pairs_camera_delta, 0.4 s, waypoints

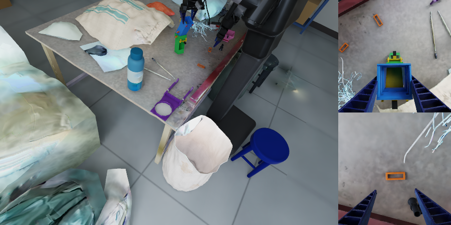R 346 -527 1420, -37 47 80, 26 -78 57, 78. L 117 -576 1190, -4 73 68, -84 35 -42, 59. Camera 868, 17 -56 -81

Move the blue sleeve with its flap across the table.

R: position x=+0 y=+0 z=+0 grip=+1 | L: position x=+8 y=+8 z=-9 rotation rx=+0.2 ry=+0.0 rz=+0.2 grip=-41
